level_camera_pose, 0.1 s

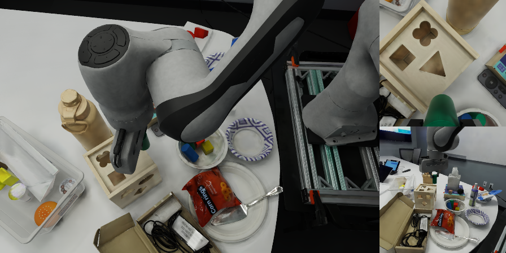R -106 532 247, 1 100 1, 15 -1 99, 29. Camera 777, 1 89 45, 100 -1 0
R473633312501600501515499599029

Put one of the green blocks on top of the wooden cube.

R474634312501600500516499599023
